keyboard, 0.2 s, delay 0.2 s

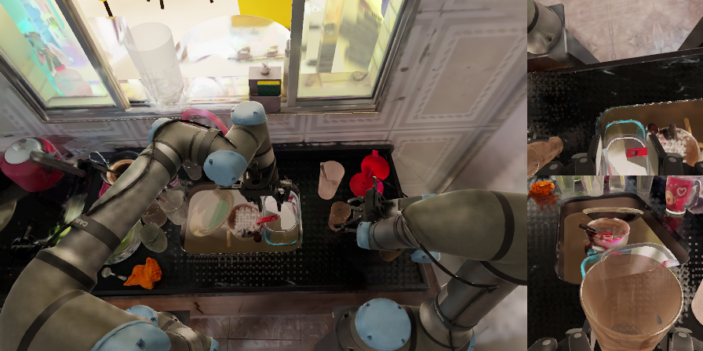R 232 1004 477, -80 57 18, 22 0 97, 58. L -1 796 414, 13 96 -26, -98 16 7, 49. Camera 1179, -2 84 55, 100 2 0

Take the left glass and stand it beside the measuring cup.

R> f2 x40 L> x1
